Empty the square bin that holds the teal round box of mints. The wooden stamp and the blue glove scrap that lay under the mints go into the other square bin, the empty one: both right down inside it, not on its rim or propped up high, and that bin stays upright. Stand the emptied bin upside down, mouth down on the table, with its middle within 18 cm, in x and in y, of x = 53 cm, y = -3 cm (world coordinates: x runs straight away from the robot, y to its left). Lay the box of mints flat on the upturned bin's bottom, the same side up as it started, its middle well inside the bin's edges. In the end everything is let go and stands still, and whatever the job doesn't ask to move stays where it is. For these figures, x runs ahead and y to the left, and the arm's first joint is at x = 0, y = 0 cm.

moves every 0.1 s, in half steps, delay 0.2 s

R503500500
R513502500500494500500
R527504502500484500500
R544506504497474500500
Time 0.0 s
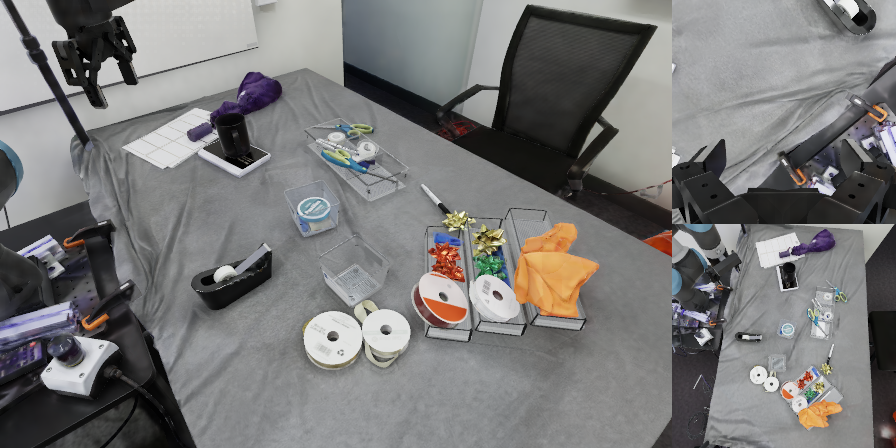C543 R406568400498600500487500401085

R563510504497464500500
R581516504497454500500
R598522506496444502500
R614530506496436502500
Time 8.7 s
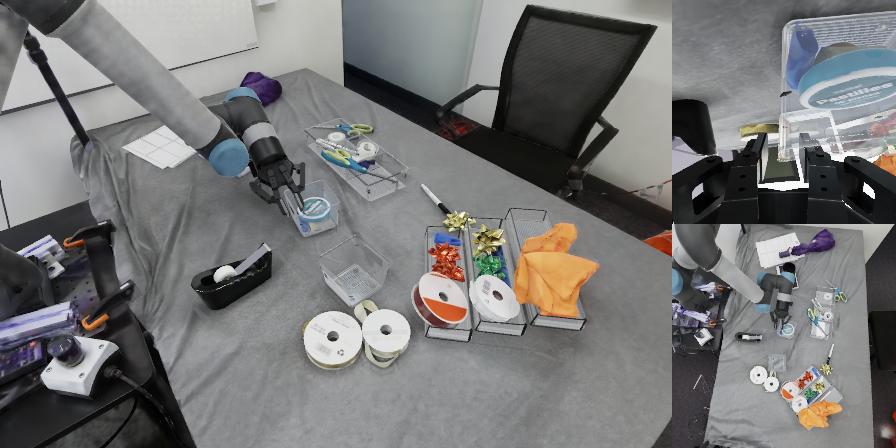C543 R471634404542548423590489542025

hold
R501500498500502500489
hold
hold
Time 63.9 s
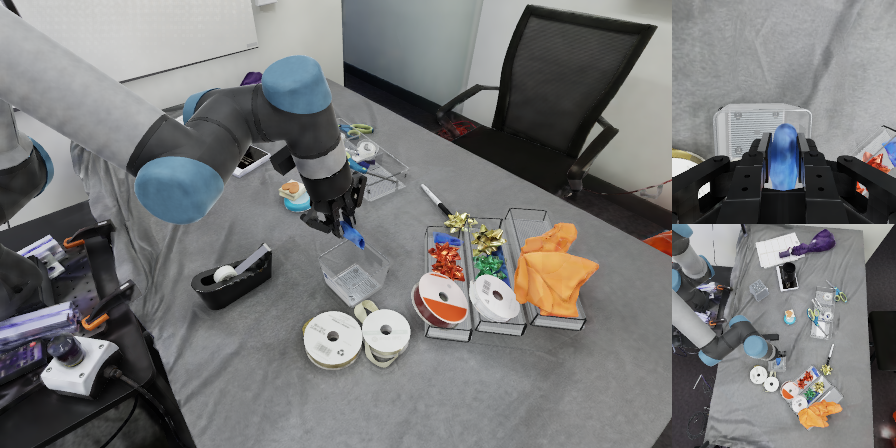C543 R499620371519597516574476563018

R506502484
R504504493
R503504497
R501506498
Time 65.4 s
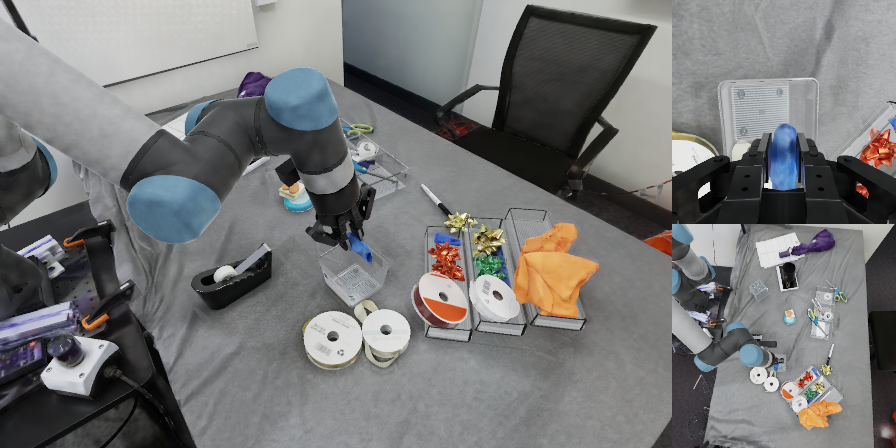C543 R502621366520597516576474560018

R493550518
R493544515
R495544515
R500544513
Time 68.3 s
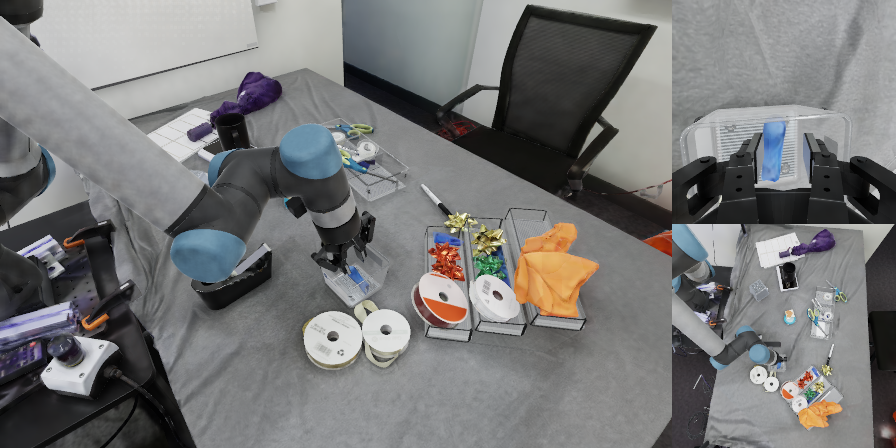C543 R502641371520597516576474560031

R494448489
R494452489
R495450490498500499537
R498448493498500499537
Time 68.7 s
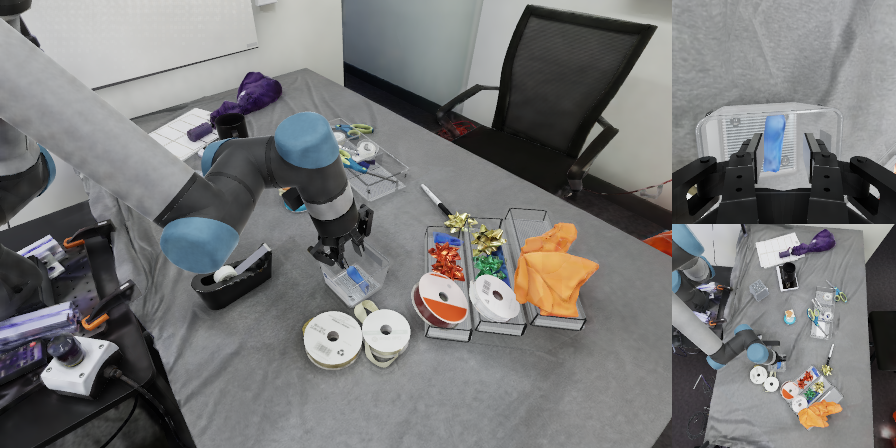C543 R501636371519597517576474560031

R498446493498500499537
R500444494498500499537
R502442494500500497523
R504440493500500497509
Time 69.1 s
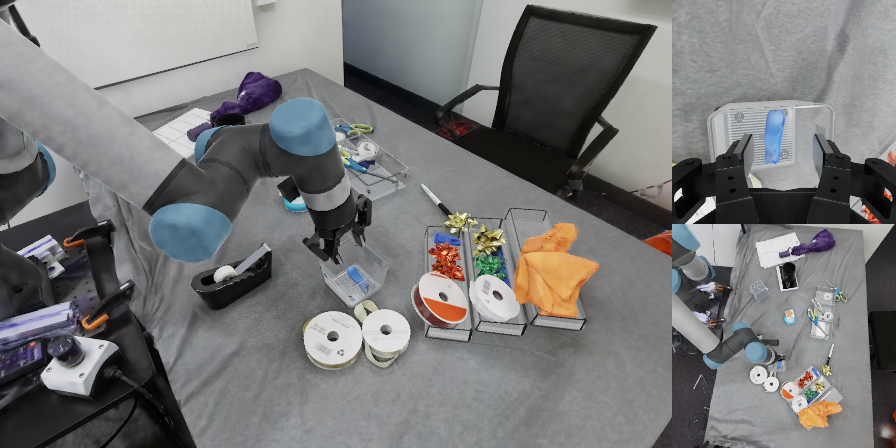C543 R500631370519597516576475560052

R505446494
R505458494
R505470494
R505478494
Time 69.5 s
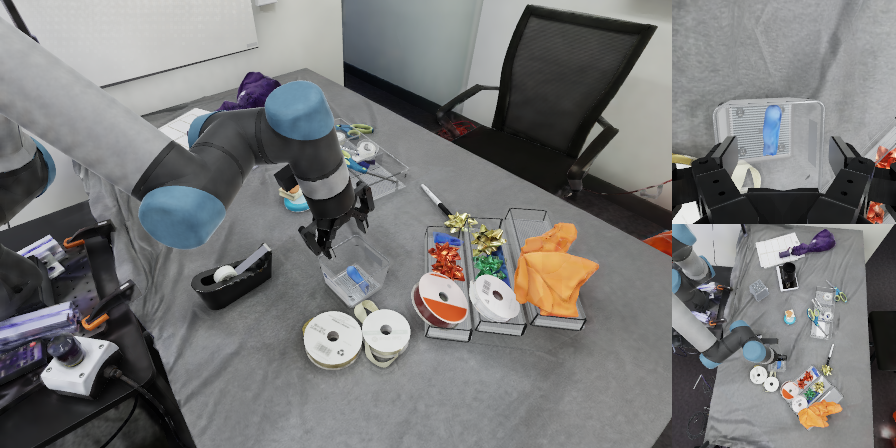C543 R500625370519597517576475560068

R507484495
R507486495
R507488495
R505492497
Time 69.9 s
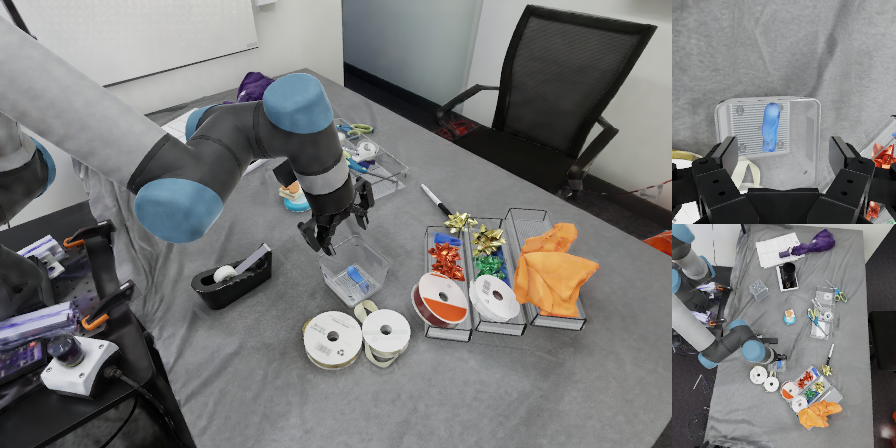C543 R500623370519597517576475560068

R503496497
hold
hold
hold
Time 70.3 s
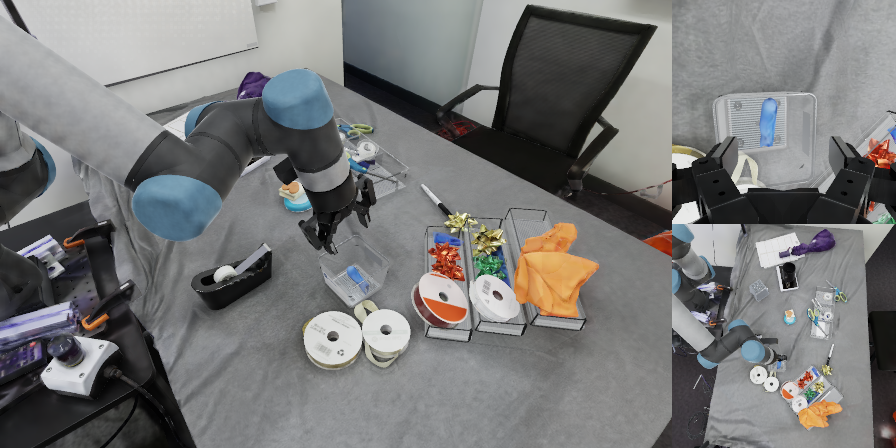C543 R501622369520597516576474560068

hold
R494506522499498502500
R480516575496492507500
R456530652491482513500
R420544730485470521500
R428540702487474518500
R398548740482466521500
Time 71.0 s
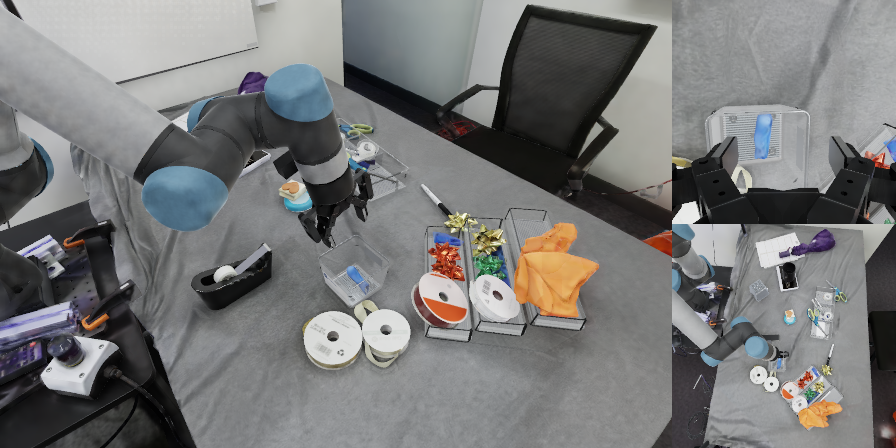C543 R499623377518597516574476563068

R371552756479462521500
R390544707481468518500
R371544714478466516500
R369540691480468514500
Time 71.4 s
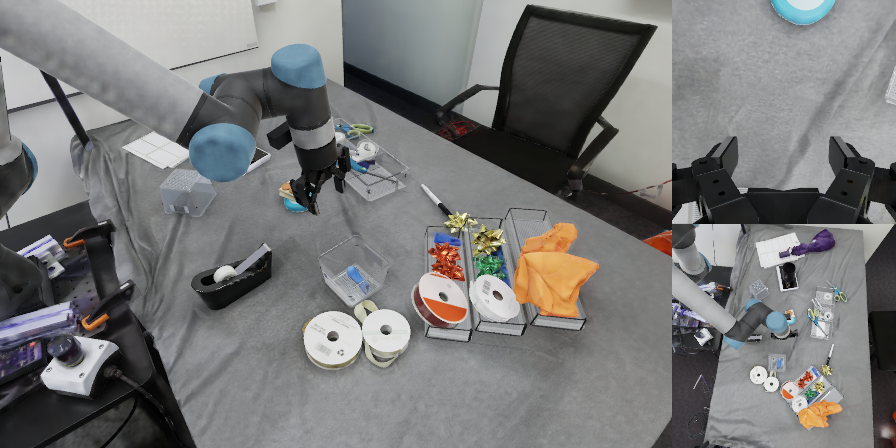C543 R488628405508599511567487573068

R384534659481472510500
R413526613485480508500
R444518568490488505500
R469514536495494503500
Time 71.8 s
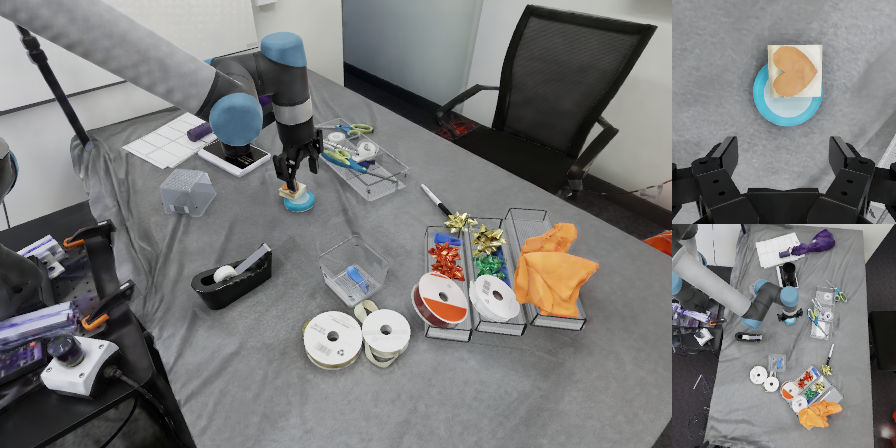C543 R474632428502600503557496582068

R483510517
R491508508
R493508505
R495506503
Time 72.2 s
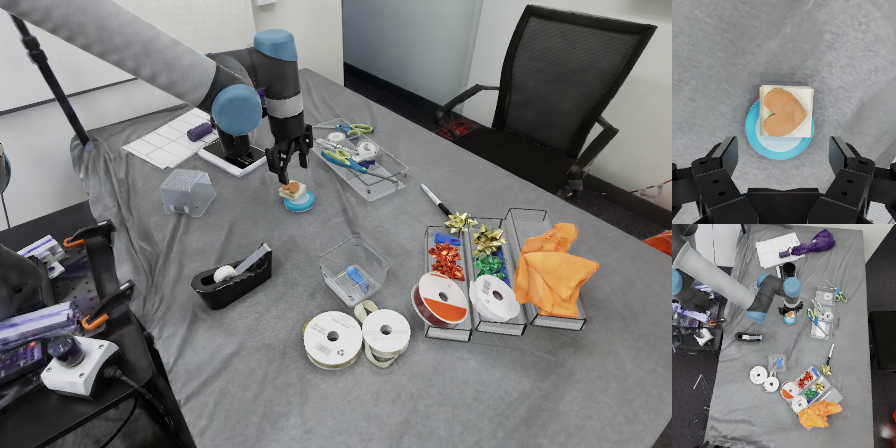C543 R469633434501600501554499584068

R496506502
hold
hold
hold
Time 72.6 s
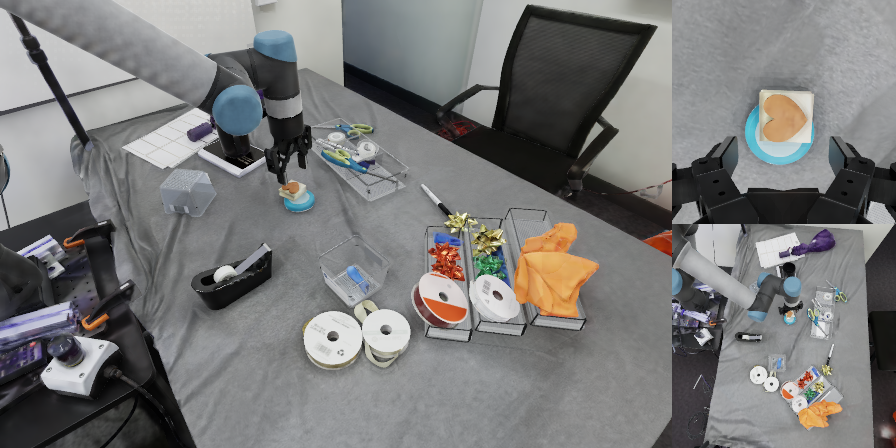C543 R468634435500600500554500584068

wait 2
R499506502
R495514506500504500500
R492522509
R489526509500506500500
R488528511500506500500
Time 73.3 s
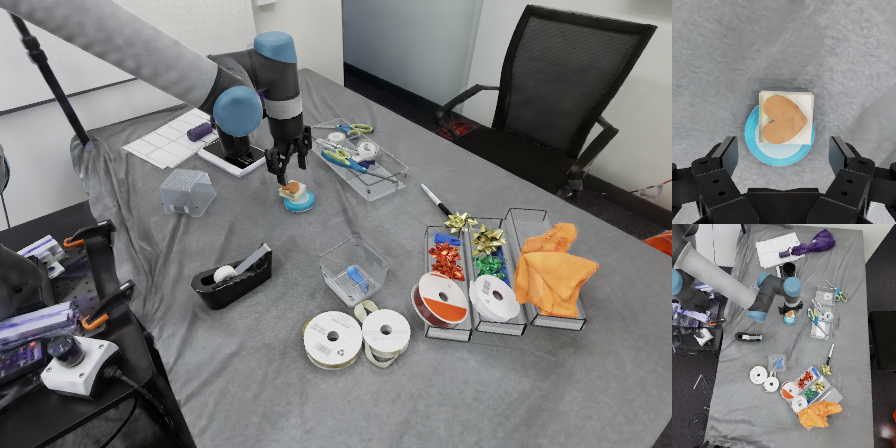C543 R468634435500600500554500584068

R488526508500506500500
R488522508
R490522505
R493520505
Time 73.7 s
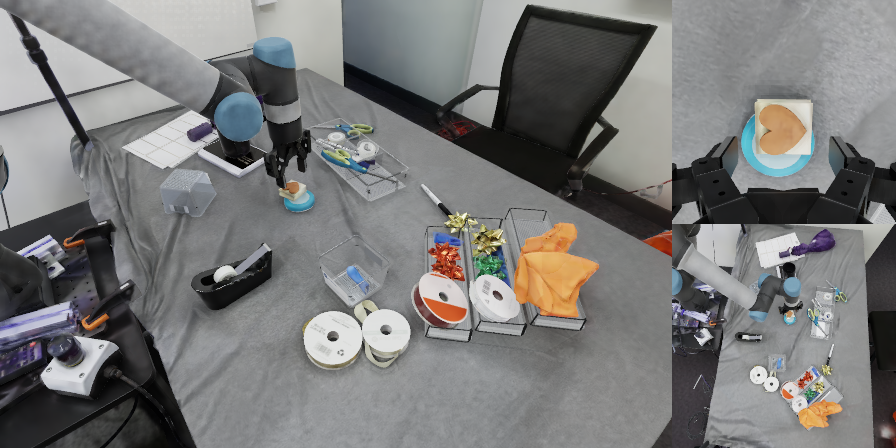C543 R467637436500600500556500583068

R495520503
R496520502
R496518502
R497516500
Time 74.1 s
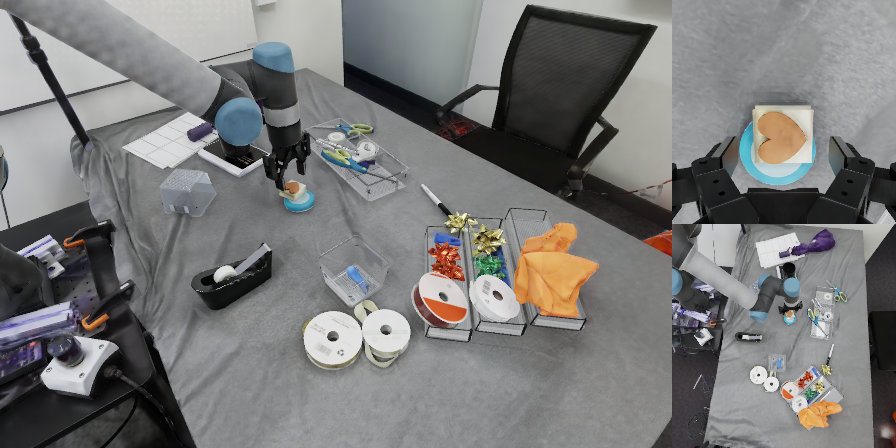C543 R466640437500600500557500582068

R497516500
R497514500
R497512500
R497512500
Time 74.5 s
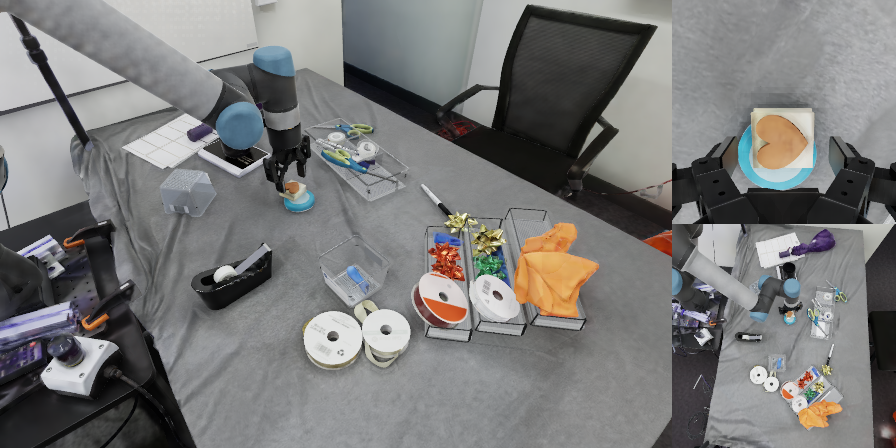C543 R466641437500600500557500582068

R497512500
R497512500
R497510500
R497510500
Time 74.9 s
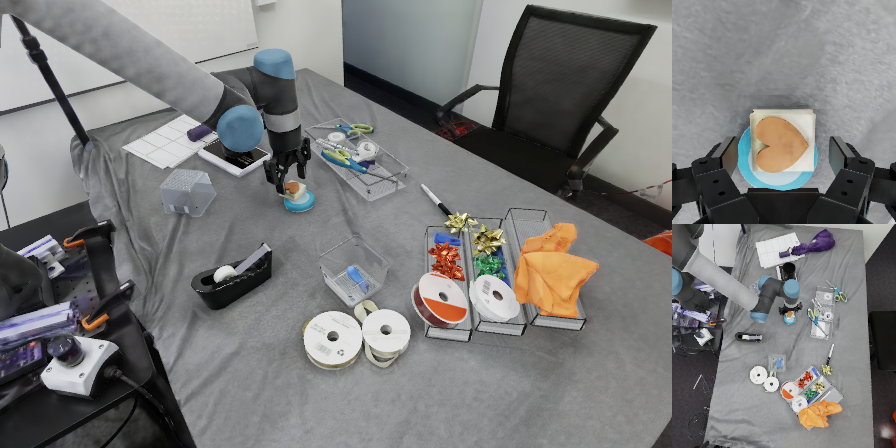C543 R466643437500600500557500582068

R496510502
R496510502
R496510502
R497510500
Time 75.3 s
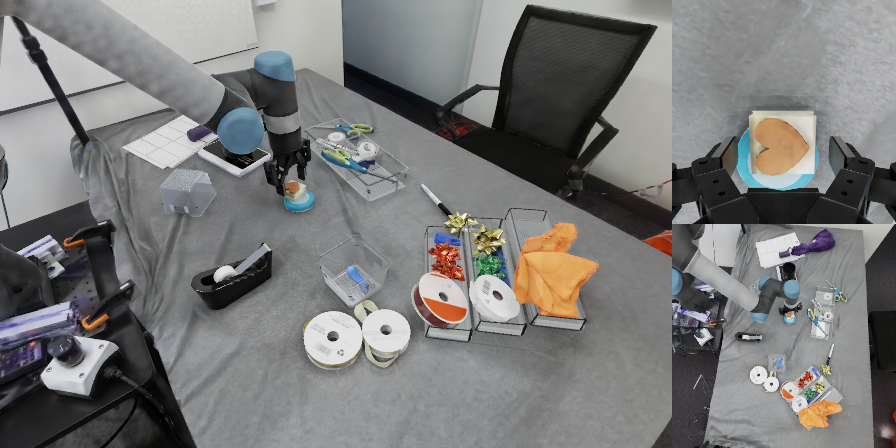C543 R466644437500600500557500582068

R497510500
R497508500
R497506500
R497504500
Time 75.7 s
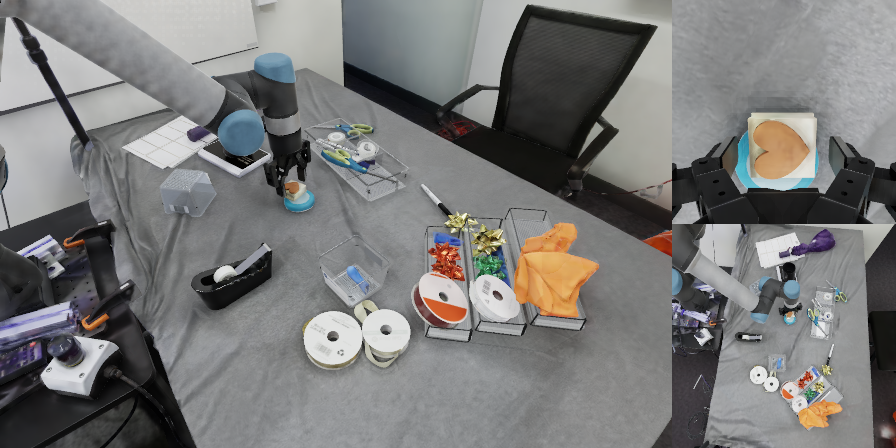C543 R466645437500600500557500582068

R497504500
hold
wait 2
R500500500500500500460
R500498500500500500460
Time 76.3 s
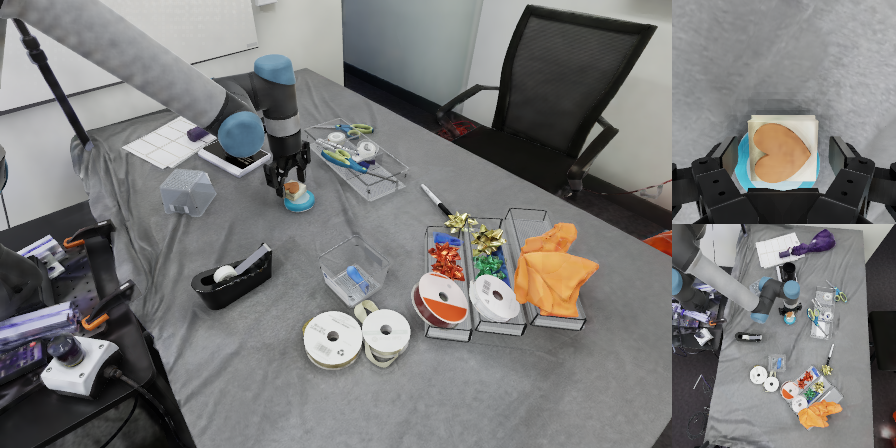C543 R466645437500600500557500582068

R500498500500500500460
hold
R500498500500500500460
R500498500500502500460
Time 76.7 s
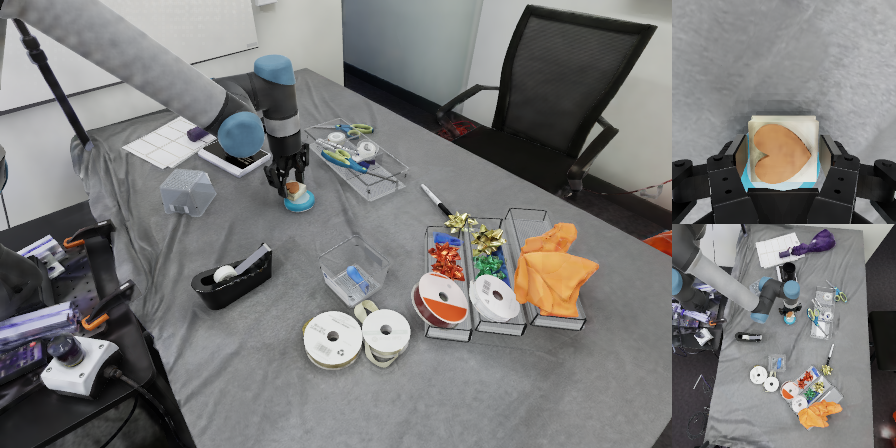C543 R466645437500600500557500582051

R500498500500502500460
R500498500500500500460
hold
hold
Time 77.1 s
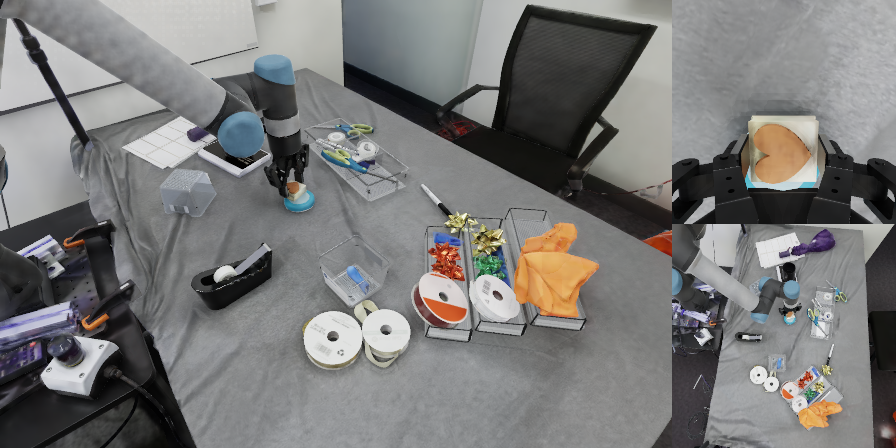C543 R466645437500600500557500582048

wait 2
R500488500
R500476500
R503464500
R503456500
R504450501
R504448501
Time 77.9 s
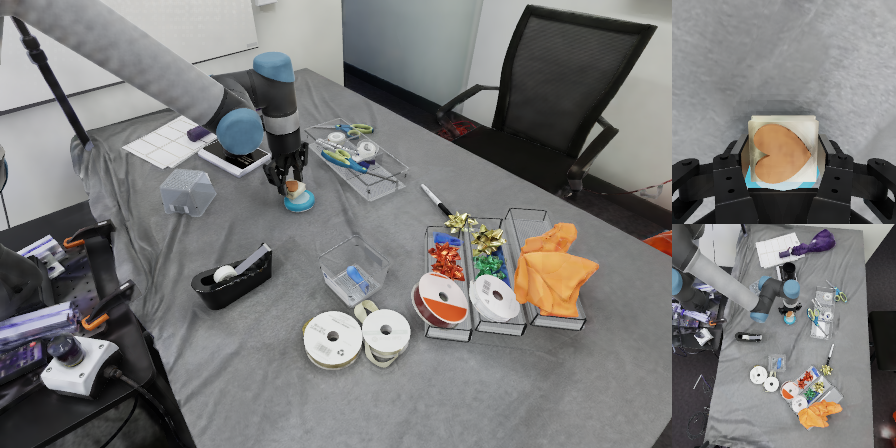C543 R465643437500600500557500582048

R504446501
R504446501
R504456501
R504468501
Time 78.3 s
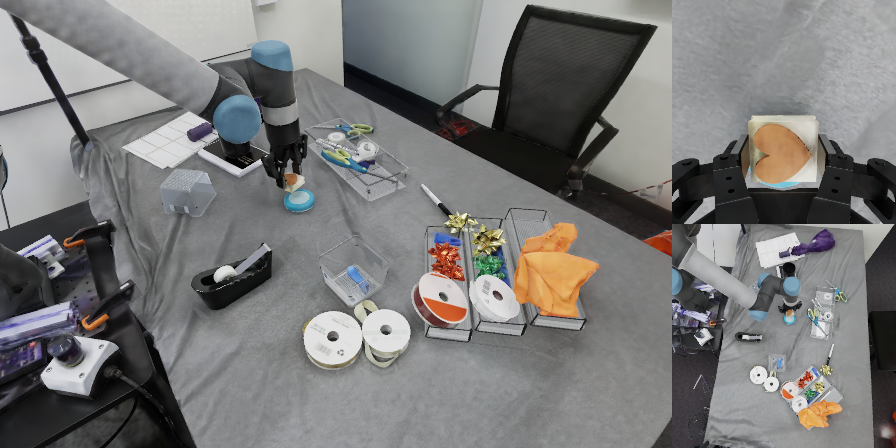C543 R465638437499600500557500582048

R504480501
R506488502
R506492502
R504494501
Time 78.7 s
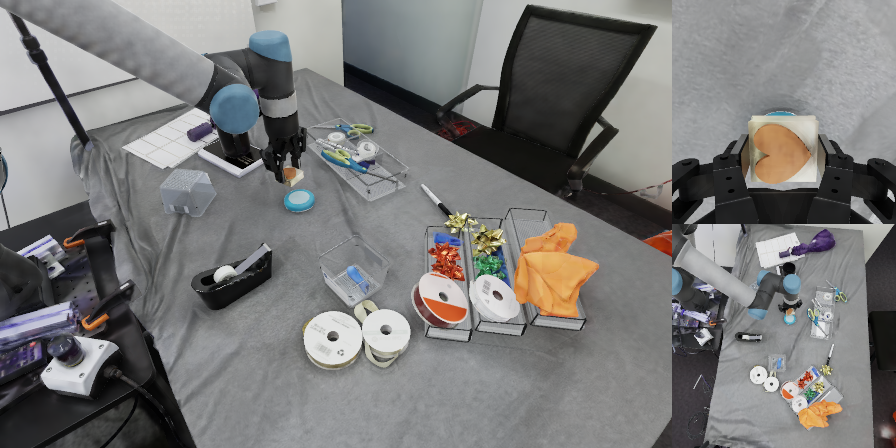C543 R465634437499600500557500582048

R504496501
hold
hold
hold
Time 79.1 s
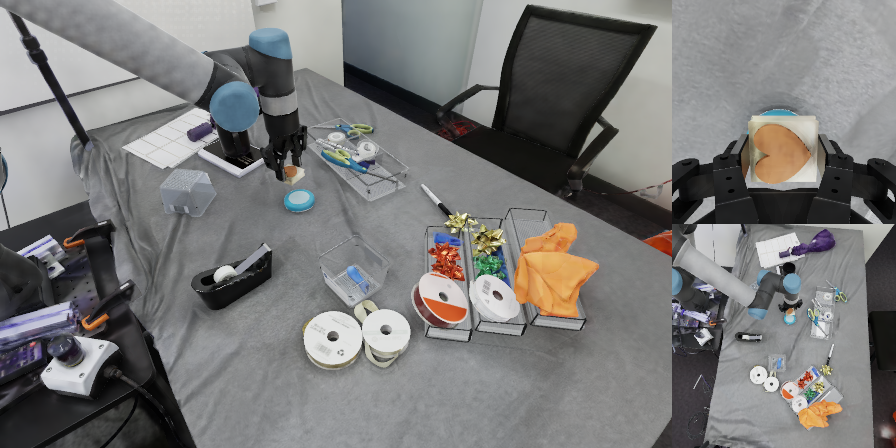C543 R466633437500600500557500582048

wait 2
R505502494
R521498476500496500490
R545494451500490500490
R572488417500482500490
R596482382499474502490
R615478348499466502490
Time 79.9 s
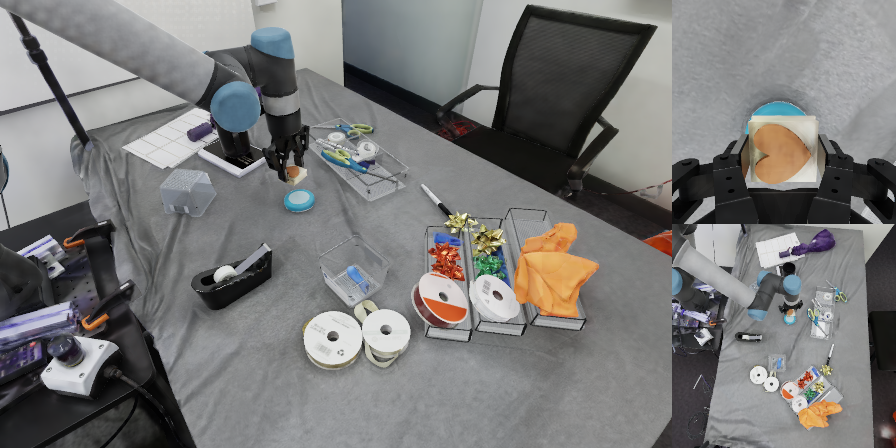C543 R468632435501600500556500583048

R627474319499462502490
R631472293499458502490
R628470275500456503490
R595478323500466503490
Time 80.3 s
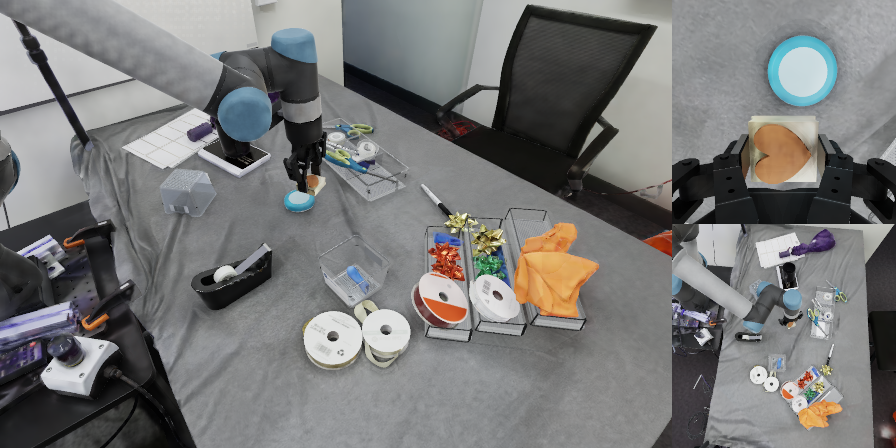C543 R481629419501600500545500590048

R586478318500466503490
R574478316500466503490
R570478309502466501490
R561480313500468500490
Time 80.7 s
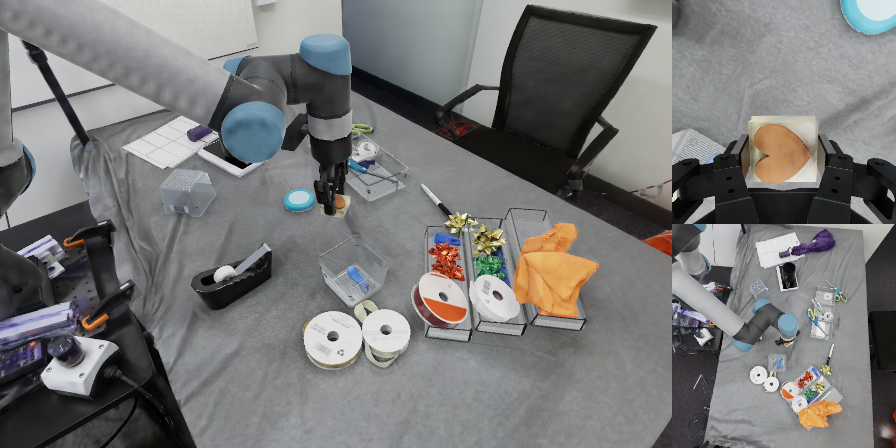C543 R495625395500600500530500596048

R550484335500472500490
R535488374500478500490
R521496415500486503490
R511500451500492503490
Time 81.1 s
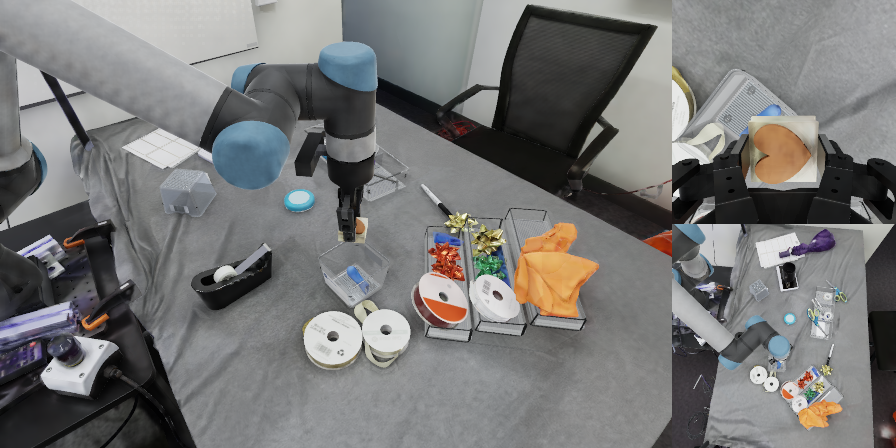C543 R503622374501600500517500599048

R504504474
R500506487
R498506493
R498506496
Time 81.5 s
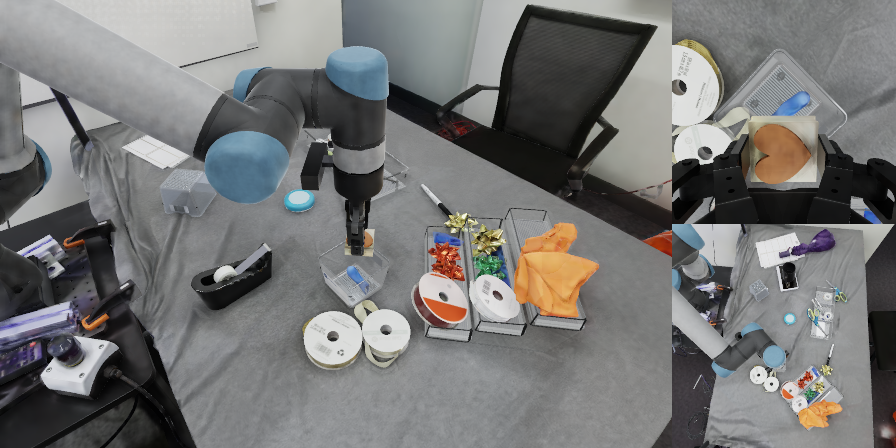C543 R505621366500600500512500599048

R498506496
R498506499
hold
hold
